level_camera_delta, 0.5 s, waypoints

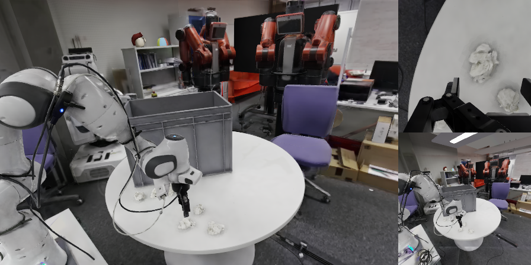R -112 646 676, -1 100 0, -33 0 94, 79. Camera 745, -3 40 92, 100 7 0

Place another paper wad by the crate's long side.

R499586502500526499502
